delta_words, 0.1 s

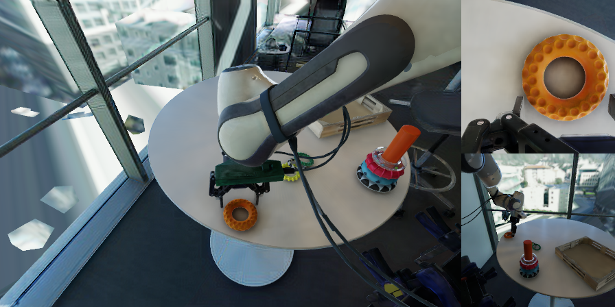R 23 521 313, 2 96 -26, -100 0 -9, 88. Camera 537, 0 72 69, 100 0 0

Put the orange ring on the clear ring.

R right 1 down 7 near 7 tipaway 0 open 1
